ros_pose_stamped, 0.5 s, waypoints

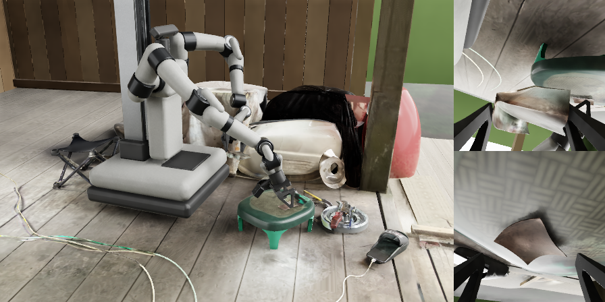R 562 -142 150, 37 15 -92, -48 88 -6, 84. L 288 32 258, 13 -64 -76, 82 50 -28, 66. Camera 853 -1665 912, -31 89 -34, 94 33 0
right_pose: {position: {x: 0.5621, y: -0.1423, z: 0.1504}, orientation: {x: -0.248, y: 0.947, z: 0.024, w: 0.204}}
right_gripper: {position: 0.0842}
left_pose: {position: {x: 0.2884, y: 0.0321, z: 0.2580}, orientation: {x: 0.418, y: 0.840, z: -0.273, w: 0.214}}
left_gripper: {position: 0.0660}

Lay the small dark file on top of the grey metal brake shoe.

right_pose: {position: {x: 0.5629, y: -0.1405, z: 0.1310}, orientation: {x: -0.247, y: 0.946, z: 0.028, w: 0.207}}
right_gripper: {position: 0.0843}
left_pose: {position: {x: 0.2885, y: 0.0321, z: 0.2581}, orientation: {x: 0.418, y: 0.840, z: -0.273, w: 0.214}}
left_gripper: {position: 0.0501}
